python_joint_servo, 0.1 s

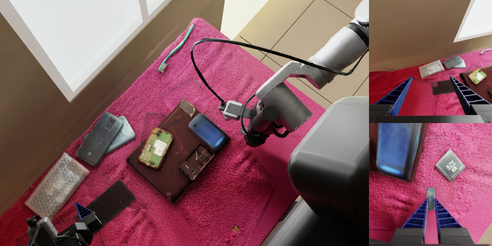R joints -49 -60 78 -122 -43 68 -26, 251 -184 14, 16 5 -99, 31 -95 0, 20. L joints -3 30 24 -125 48 73 102, 443 322 229, 79 -22 -57, -26 -96 0, 103. Camera 169 193 1183, 20 -22 -95, -76 -65 -1
right.servo_j([-0.854, -1.045, 1.357, -2.129, -0.754, 1.191, -0.454])
right.gripper.move(0.020)
left.servo_j([-0.056, 0.519, 0.417, -2.187, 0.842, 1.269, 1.779])
left.gripper.move(0.103)

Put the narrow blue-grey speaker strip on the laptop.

right.servo_j([-0.854, -1.046, 1.357, -2.129, -0.754, 1.190, -0.455])
right.gripper.move(0.013)
